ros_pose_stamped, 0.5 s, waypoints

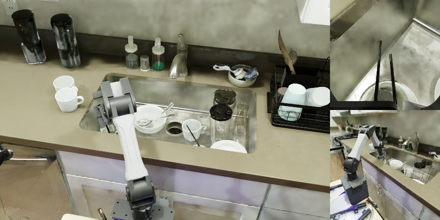R 459 270 -101, 48 38 -79, 62 -79 0, 61. Camera -551 -181 993, 72 14 -68, 19 -98 0
pose: {position: {x: 0.4595, y: 0.2699, z: -0.1015}, orientation: {x: -0.894, y: -0.309, z: -0.307, w: 0.109}}
gripper: {position: 0.0613}

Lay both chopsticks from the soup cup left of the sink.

pose: {position: {x: 0.4595, y: 0.2700, z: -0.1038}, orientation: {x: -0.893, y: -0.309, z: -0.307, w: 0.109}}
gripper: {position: 0.0159}
